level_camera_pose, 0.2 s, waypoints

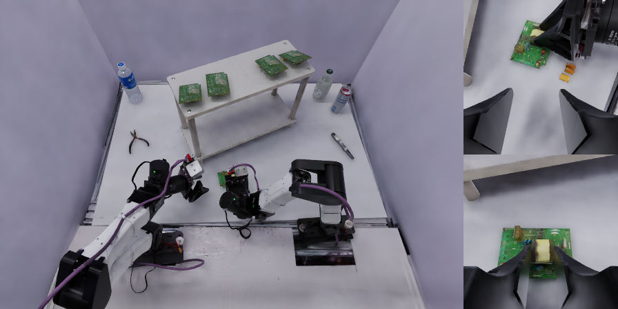R 21 901 426, -19 27 94, 98 -1 20, 25. L -91 837 373, 80 42 43, 48 -1 -88, 53. Camera 941, 1 86 51, 100 -1 0
R505725356481527594598499520025 L477709343580542543548499412053

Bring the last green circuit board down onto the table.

R506726357481526595598499520012 L477709344580542544549499413053
